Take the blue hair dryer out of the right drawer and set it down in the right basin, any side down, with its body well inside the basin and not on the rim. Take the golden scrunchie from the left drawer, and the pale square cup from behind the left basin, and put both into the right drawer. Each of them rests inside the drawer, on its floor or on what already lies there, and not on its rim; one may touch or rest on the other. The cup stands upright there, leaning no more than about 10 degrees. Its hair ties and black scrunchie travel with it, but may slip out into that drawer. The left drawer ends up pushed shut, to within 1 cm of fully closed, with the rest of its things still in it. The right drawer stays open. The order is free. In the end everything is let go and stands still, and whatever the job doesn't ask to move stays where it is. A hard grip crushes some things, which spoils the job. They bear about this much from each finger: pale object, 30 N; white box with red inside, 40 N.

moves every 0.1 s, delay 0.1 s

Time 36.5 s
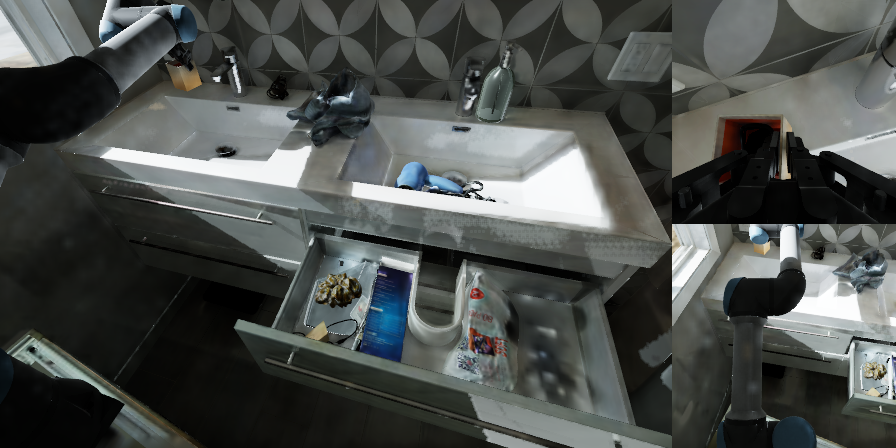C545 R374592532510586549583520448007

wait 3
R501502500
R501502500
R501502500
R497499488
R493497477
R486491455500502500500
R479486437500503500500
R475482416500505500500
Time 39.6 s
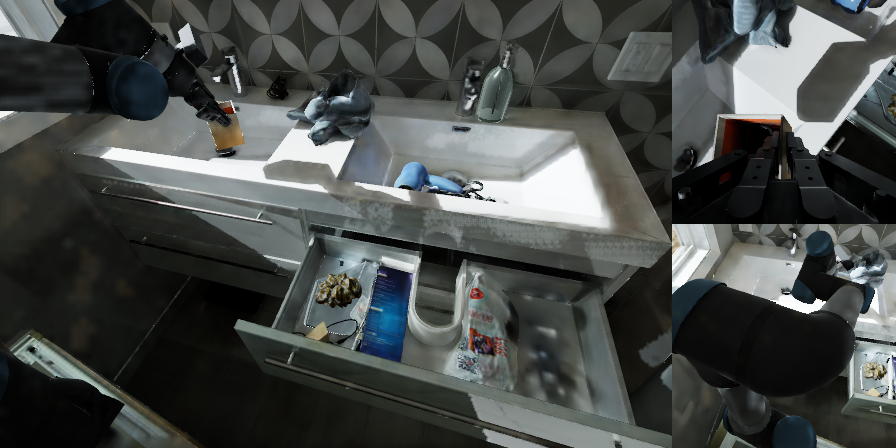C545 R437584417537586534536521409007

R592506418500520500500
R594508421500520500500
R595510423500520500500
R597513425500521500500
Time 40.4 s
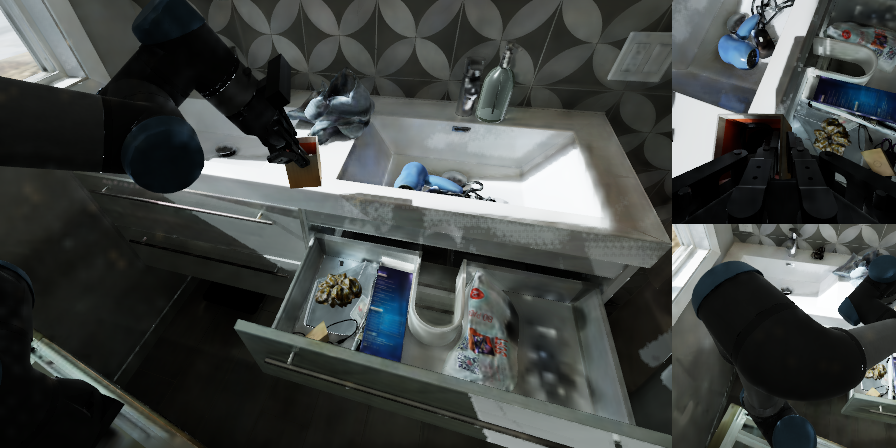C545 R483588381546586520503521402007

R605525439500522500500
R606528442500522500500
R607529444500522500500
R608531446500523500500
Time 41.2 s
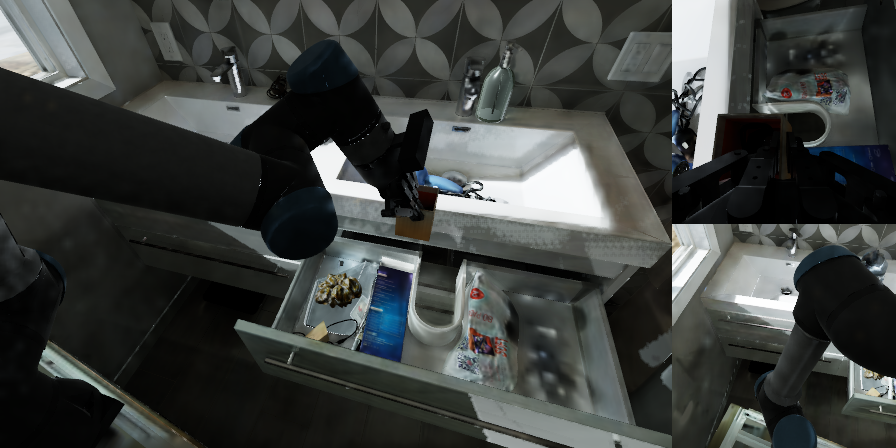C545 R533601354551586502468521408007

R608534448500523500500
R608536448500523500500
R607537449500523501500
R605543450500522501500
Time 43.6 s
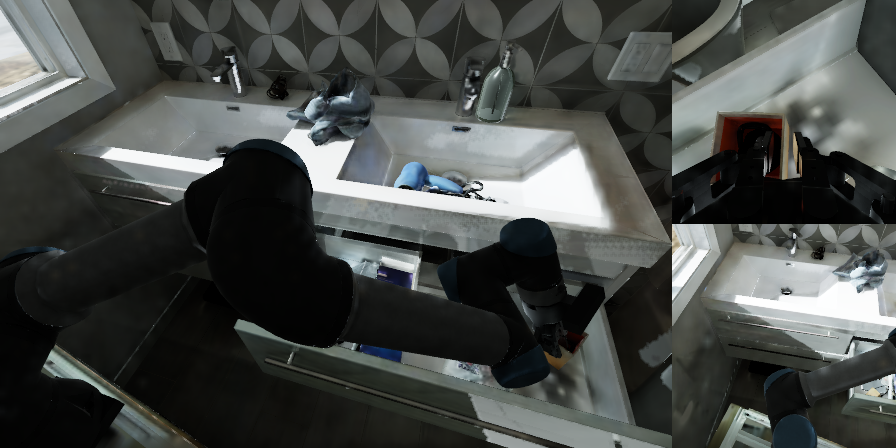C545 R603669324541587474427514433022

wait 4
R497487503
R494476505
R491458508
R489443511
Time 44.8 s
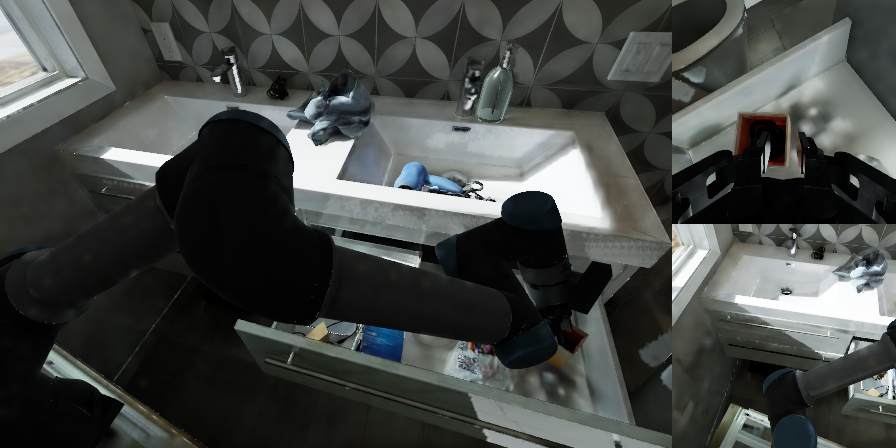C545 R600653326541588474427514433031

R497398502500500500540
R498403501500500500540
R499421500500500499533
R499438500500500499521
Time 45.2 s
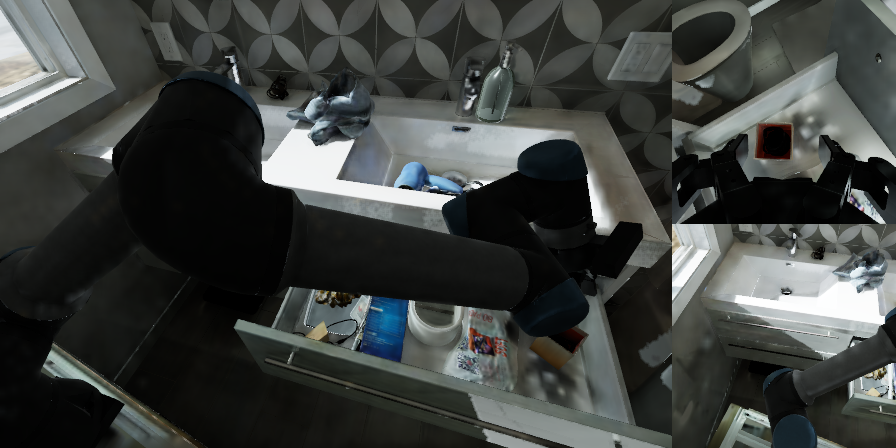C545 R600631327540588474427513433069

R499457500500500499510
R500472500500500499506
R500482500
R501488500
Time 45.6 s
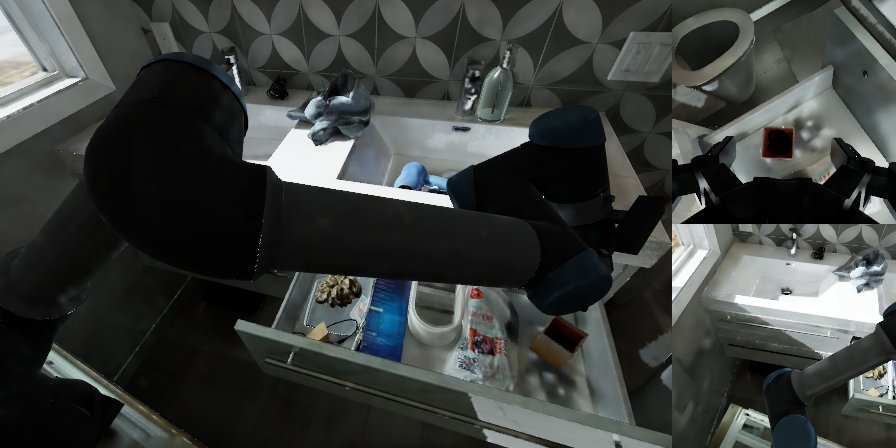C545 R599621327540588474427513433085

R501490500
R501491500
R501492500
R500494500
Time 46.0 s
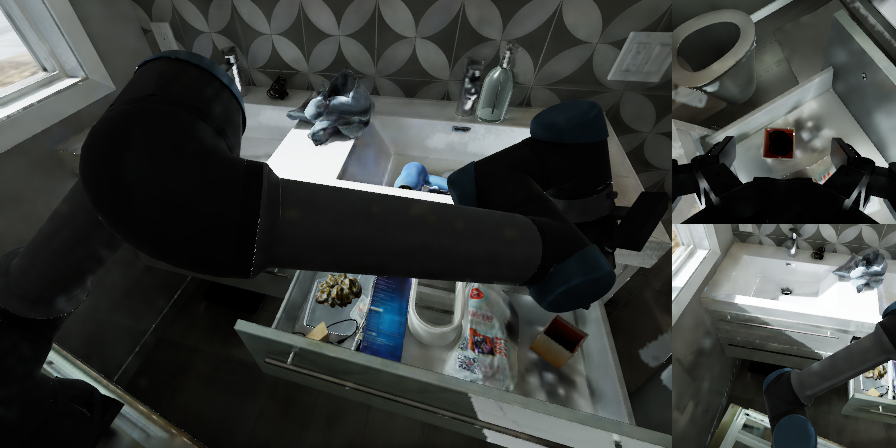C545 R599619327541588474427514433085

R500497500
hold
hold
R500502501
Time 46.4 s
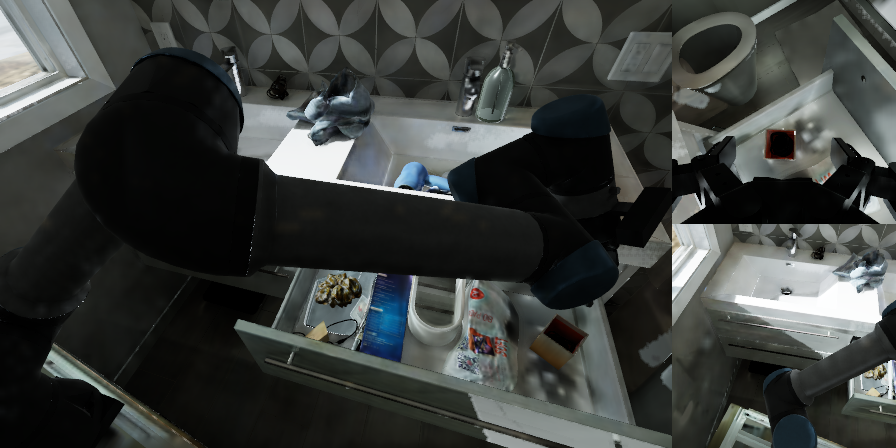C545 R599617327541587474427514433085

R500502501
R500502501
R500502501
R500502501
R500502500
R500503500
R500503500
R500503500
R500502500
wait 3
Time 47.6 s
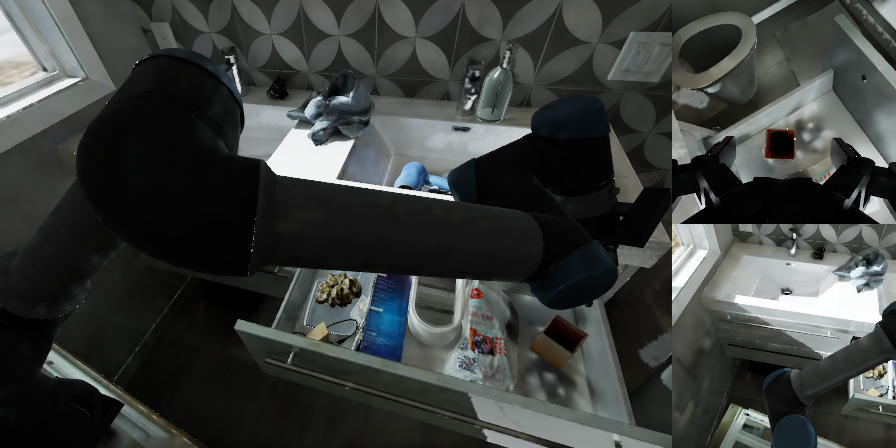C545 R599618327541587474427514433085

hold
hold
hold
hold
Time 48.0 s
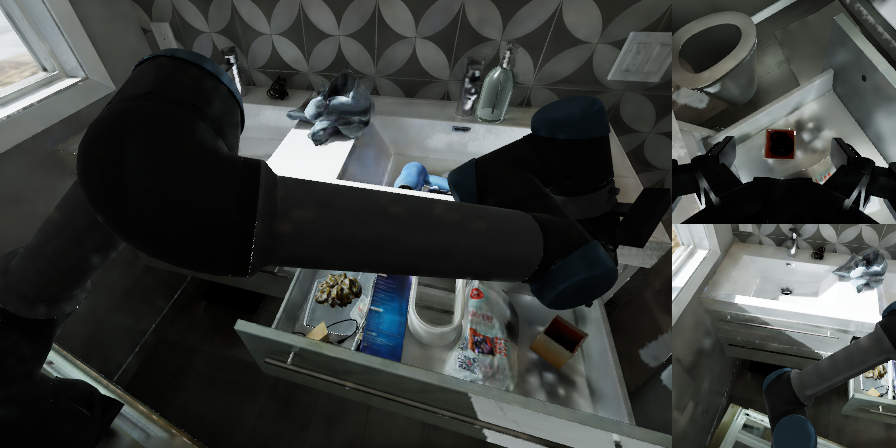C545 R599618327541587474427514433085

done
